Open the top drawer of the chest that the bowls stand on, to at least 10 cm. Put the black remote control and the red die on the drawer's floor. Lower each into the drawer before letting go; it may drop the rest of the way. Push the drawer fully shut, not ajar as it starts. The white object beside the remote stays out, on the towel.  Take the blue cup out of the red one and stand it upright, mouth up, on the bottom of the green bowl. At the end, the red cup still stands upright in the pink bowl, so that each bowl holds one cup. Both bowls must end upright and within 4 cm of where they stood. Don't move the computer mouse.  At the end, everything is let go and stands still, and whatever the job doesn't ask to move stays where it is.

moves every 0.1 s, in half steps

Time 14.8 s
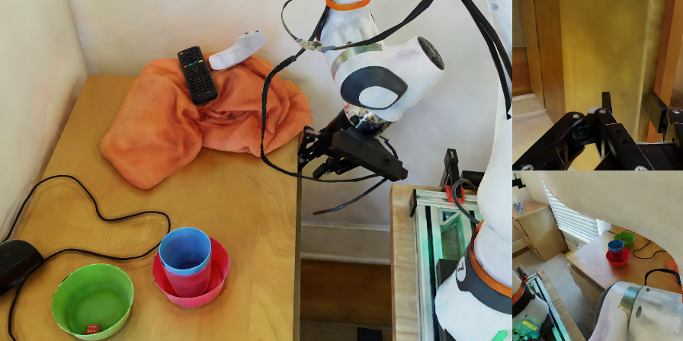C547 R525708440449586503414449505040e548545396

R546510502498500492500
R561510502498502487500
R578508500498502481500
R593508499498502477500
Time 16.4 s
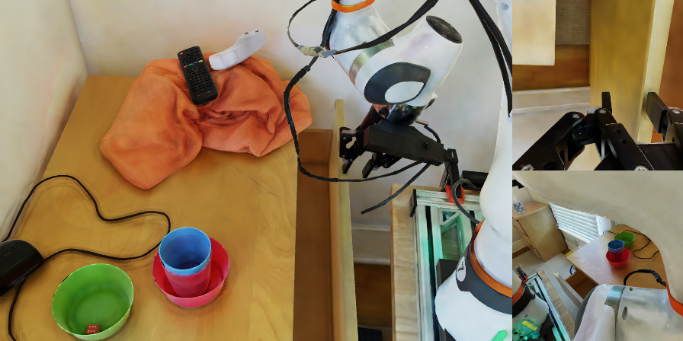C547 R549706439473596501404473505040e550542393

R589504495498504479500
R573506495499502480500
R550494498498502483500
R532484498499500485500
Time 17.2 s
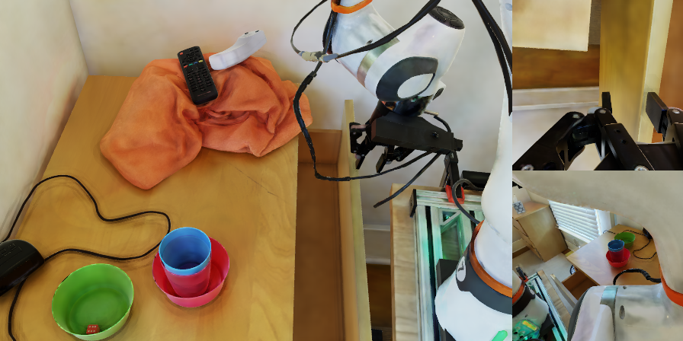C547 R555703441481598500402481506040e552540391

R488440488
R495454485
R504468485
R510476484
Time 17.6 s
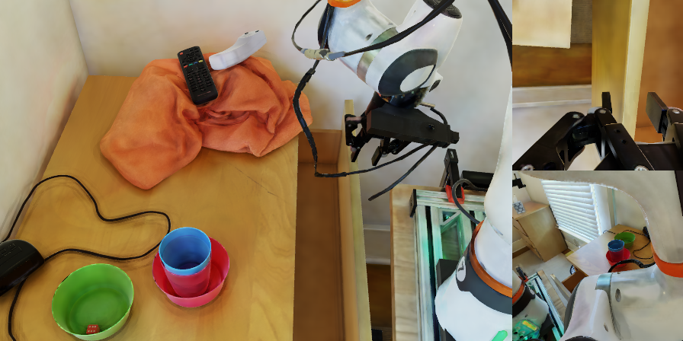C547 R553699441481598501402481506040e554537387

R512480488
R510480488
R505482491
R501484493
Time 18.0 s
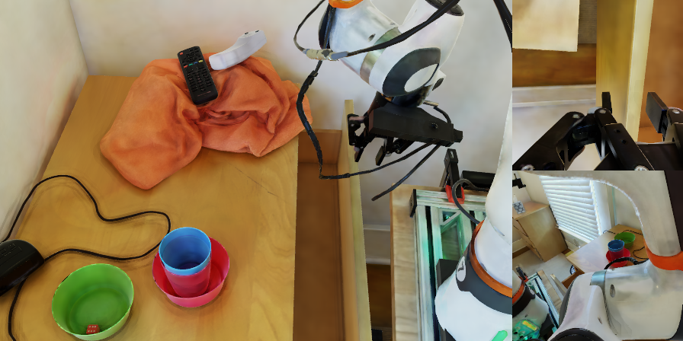C547 R554698440483598501402483506040e555536385

R498490496
hold
hold
R504504503
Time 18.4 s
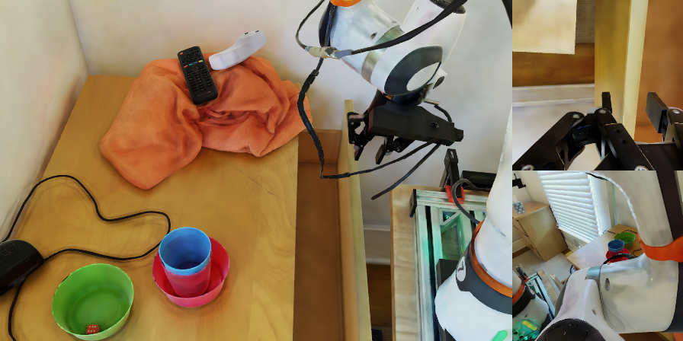C547 R554696439482598501402482507040e556534384

R504506503
R501506502
R501506502
R501506502
R501506502
R501506502
R501506502
R499504503
R498502505
R498502505
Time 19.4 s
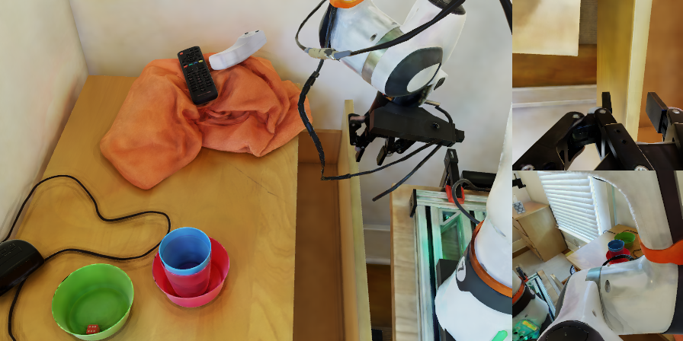C547 R555697439483599501402483507040e555535384

R496500506
hold
hold
hold
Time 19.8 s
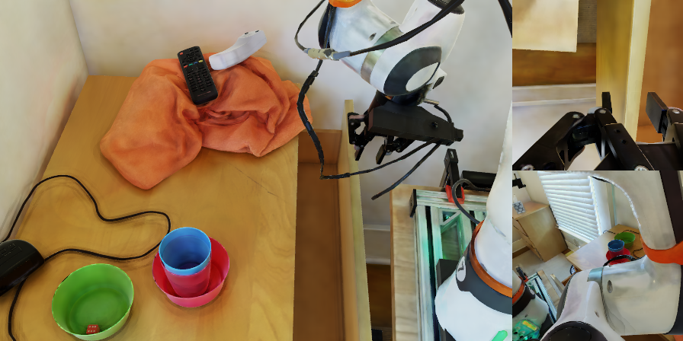C547 R555697440483599501402483507040e555535384

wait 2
R483484497
R466470499499498498500
R437442497499496498500
R410414497499494498500
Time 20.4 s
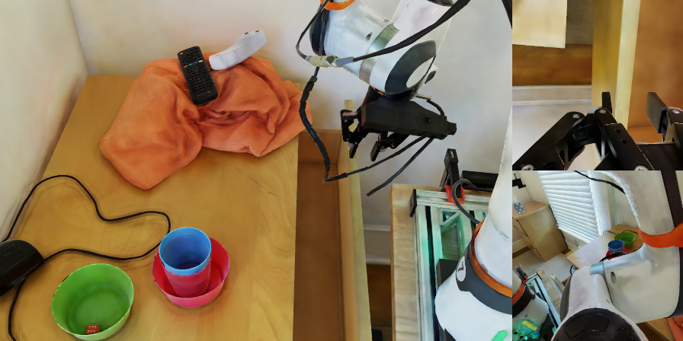C547 R550694441485599500401485504040e556533382

R391396495501492497500
R383388488501492497500
R381392480498490496540
R381400475496488495540
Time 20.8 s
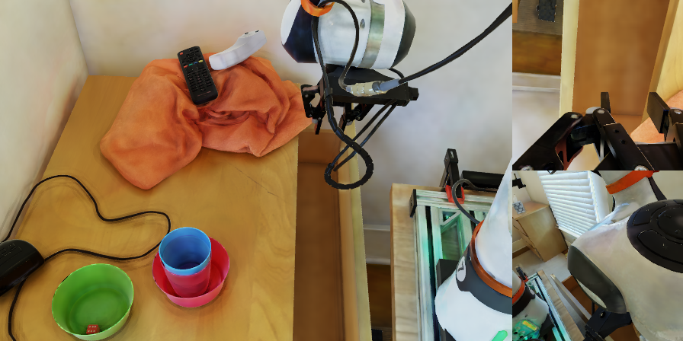C547 R532680443490599500401490496047e562528372

R384406481495486494538
R384410494494486492528
R385412511494486492519
R387414524495486489509
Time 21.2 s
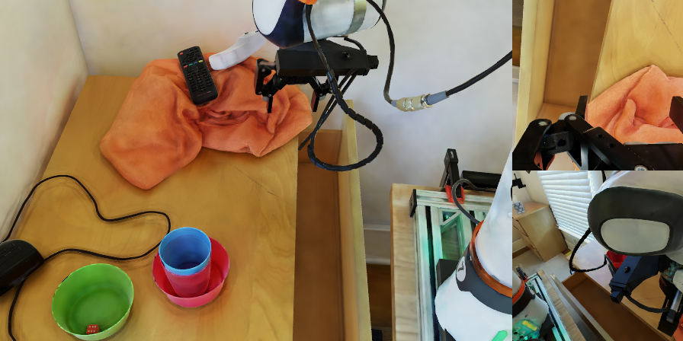C547 R513667442492600498401492486080e566526368

R389416536494486487500
R390420544495486485500
R395426558497486484500
R396430566498486483500
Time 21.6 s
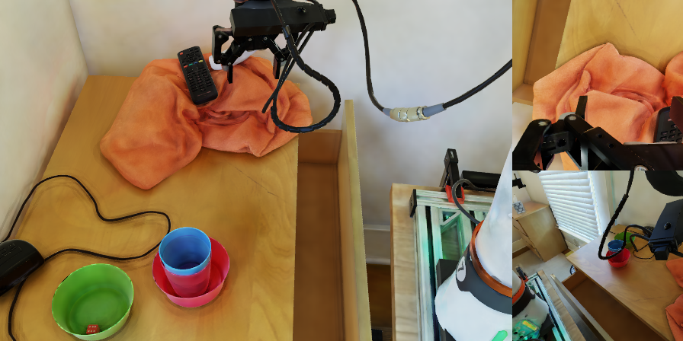C547 R496654448496600496403495478080e561527368

R401436570498488483500
R402438572498488483500
R419450562497490484500
R434460552497490486500
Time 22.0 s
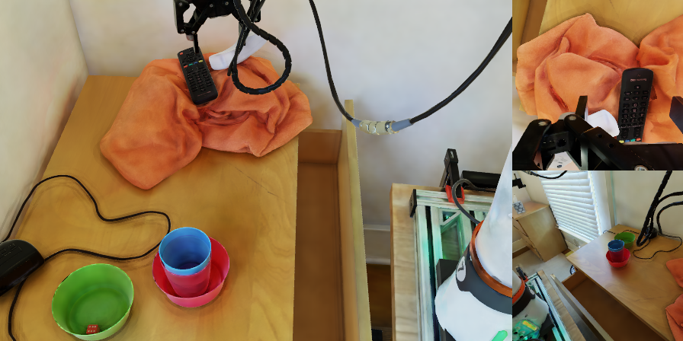C547 R484645456501600496404500473080e552531371

R461478534497494490500
R481490520497496493500
R496498511496498495500
R504498503
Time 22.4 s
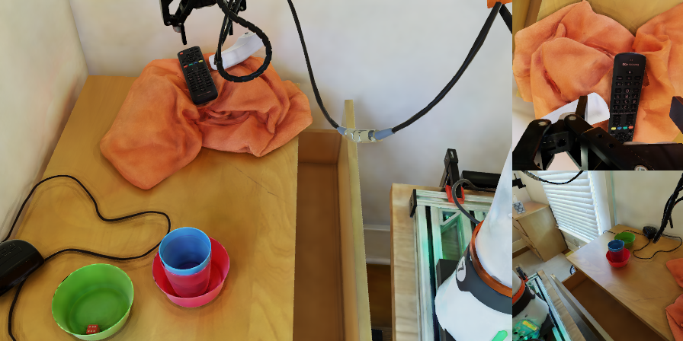C547 R478643460505600497405504470080e546535373

R504496500
R504494498
R501494497
R499496498
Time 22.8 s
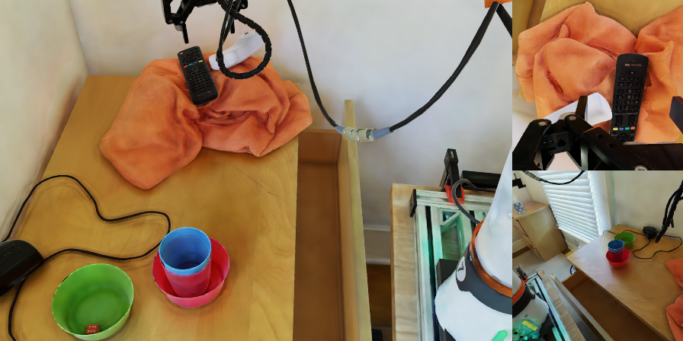C547 R479642460506600495405504470080e545535374

hold
hold
hold
hold
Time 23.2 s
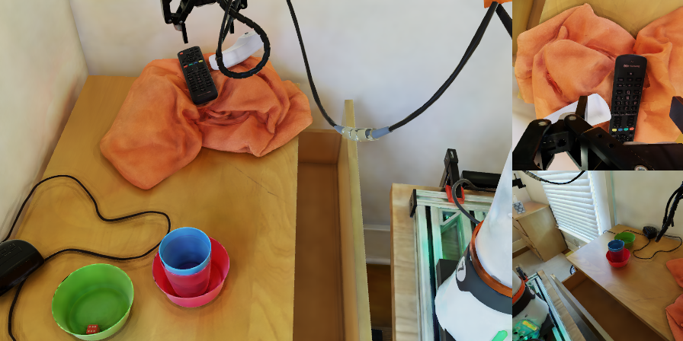C547 R479642460506600495405504470080e545535374

hold
hold
hold
R491524495497502499488
R481546489496502495488
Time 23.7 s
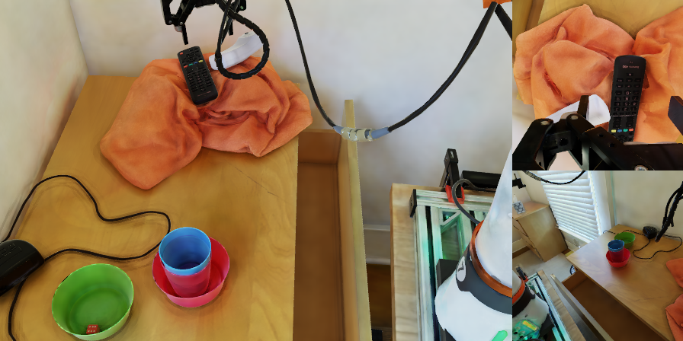C547 R478642460505600494405503470078e545535374

R472572484494502492491
R468588484492504488500
R470586488493504490500
R477586493496506491500
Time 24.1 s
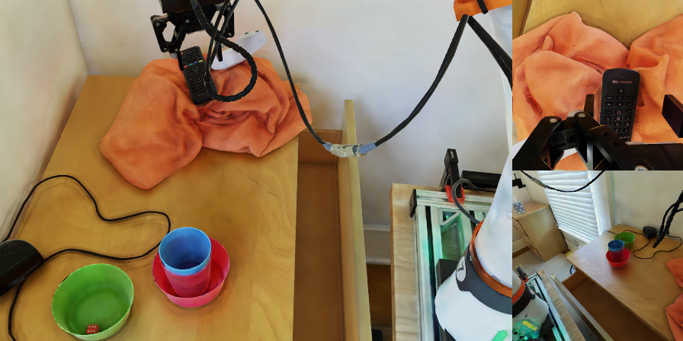C547 R474655456509599489405506470069e538541377

R485582496497506493500
R496572500500506496500
R503562505501506497500
R508548507
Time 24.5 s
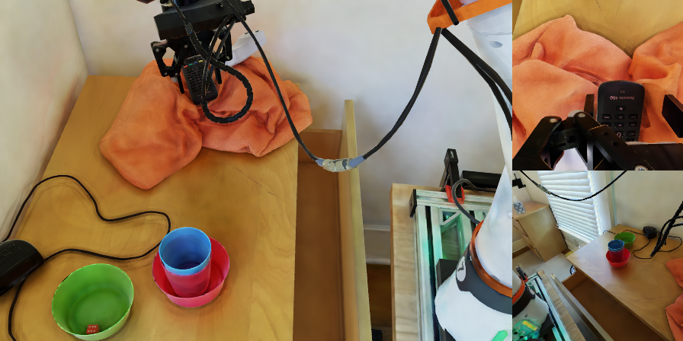C547 R474666455513598486405508471069e533546379

R511538508
R512532507
R514536502
R511532499
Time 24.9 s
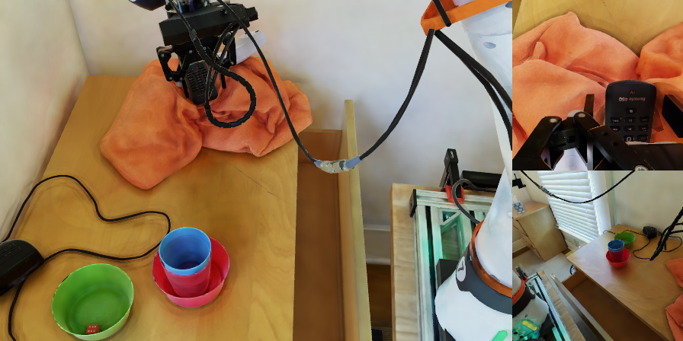C547 R476669456513598486404509472069e532547380

R509526496
R504518494
R501514493
R501512493
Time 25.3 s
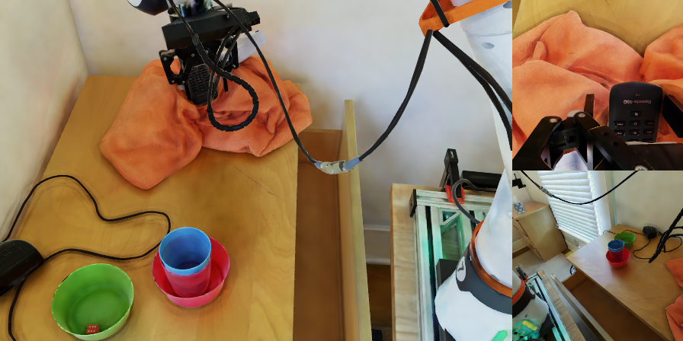C547 R477671456513598487404509472069e531548380

R502510495
R502508495504500503460
R501506493501500502460
R500500491501500502460
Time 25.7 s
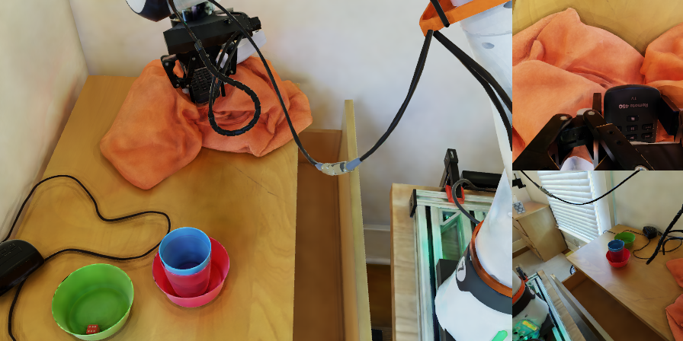C547 R477673456512599488404508472054e531548380

R502496495500500500460
R500494496500500500460
R500492496500500500460
R501492497500500500460
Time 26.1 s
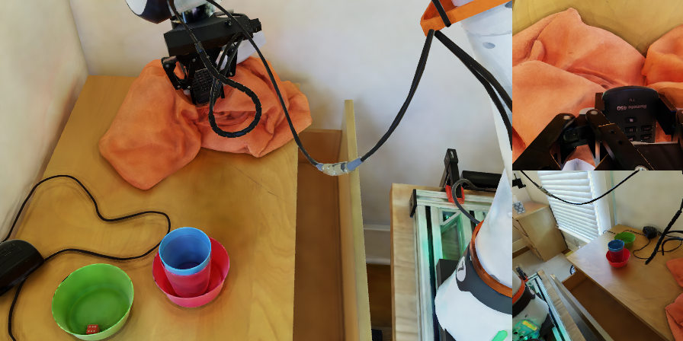C547 R477673456512599488404508472052e532548380

R501492497
R502494499
R501494502
R502496504
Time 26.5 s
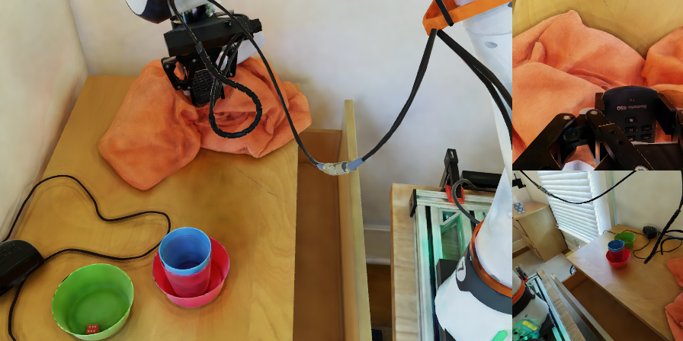C547 R477673455512599488404508472052e532547379

R499482503
R497470504
R492448506
R488432508
R493416508
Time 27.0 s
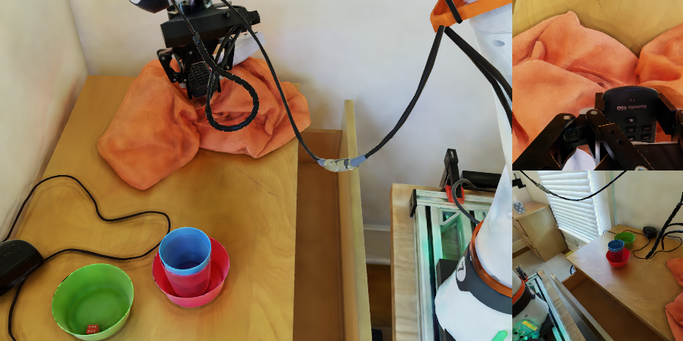C547 R475667454509599488404506472052e534545378

R495406509
R505396506501502493490
R512388503501502493490
R514400502503502492490
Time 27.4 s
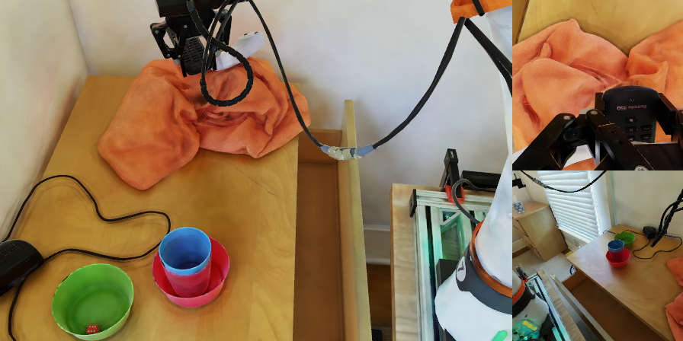C547 R474653454509599487404504471052e538540376

R514416502503502492490
R513446505503502492490
R511472508503502492490
R511490513503502492490
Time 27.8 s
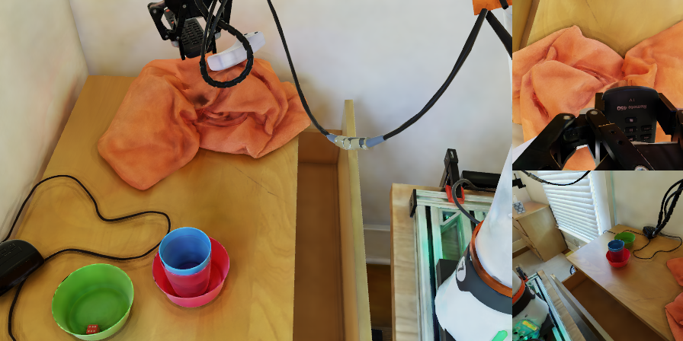C547 R474645452508599487404503471052e542537374

R511498513504502489490
R511498513504502489490
R511498513505502491490
R507498514503502492490
